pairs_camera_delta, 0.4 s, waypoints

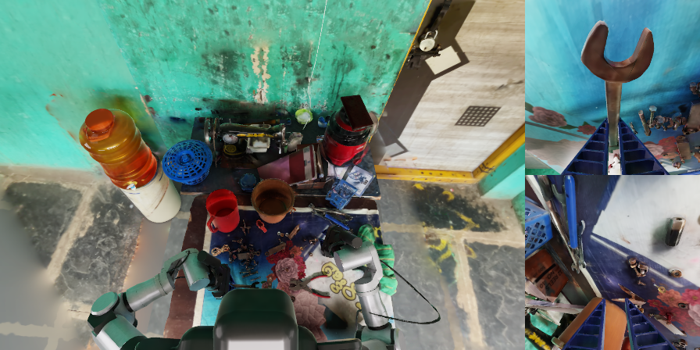R 240 244 1254, -12 -2 99, -32 95 -2, 24. L -115 430 1217, 33 48 81, 5 -87 50, 13. Camera 1310, -1 -50 -87

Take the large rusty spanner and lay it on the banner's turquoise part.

R: position x=+22 y=-10 z=+8 rotation rx=-0.8 ry=+0.7 rz=+1.4 grip=-1 | L: position x=-10 y=+11 z=+4 rotation rx=-0.4 ry=+0.0 rz=+0.0 grip=-13
